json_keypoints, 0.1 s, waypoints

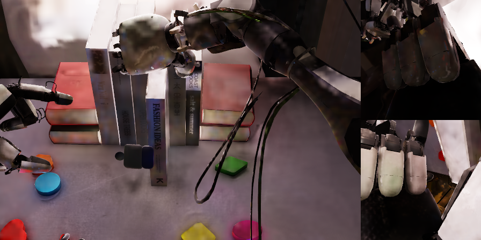R 570 -42 241, 18 0 -98, -2 -100 0, 69, tips 36 119 73, 40 25 80, 25 77 8, 41 75 -4, 54 73 -18. L 450 130 197, -23 -97 -5, 87 -23 45, 96, tips 30 -133 79, 29 -9 84, 24 -73 13, 39 -71 1, 53 -71 -12. Camera -119 -83 796, 71 0 -71, 0 -100 0
{"right": {"points": [548.7, -42.1, 358.8, 571.2, 2.0, 240.8, 568.9, -86.6, 240.6], "thumb": [36.1, 118.8, 73.3], "index": [40.0, 25.3, 80.4], "middle": [25.2, 76.6, 7.7], "ring": [41.3, 74.6, -3.9], "little": [54.3, 72.6, -17.7]}, "left": {"points": [477.5, 247.0, 202.9, 499.8, 117.2, 223.2, 399.4, 143.6, 171.4], "thumb": [30.2, -132.7, 78.9], "index": [29.2, -9.0, 83.9], "middle": [23.9, -73.0, 13.1], "ring": [39.4, -71.3, 1.1], "little": [53.5, -71.1, -12.1]}}

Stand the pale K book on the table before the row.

{"right": {"points": [548.2, -41.7, 347.6, 569.7, 1.2, 229.6, 567.8, -84.4, 229.2], "thumb": [36.0, 119.2, 73.3], "index": [39.9, 24.9, 80.4]}}
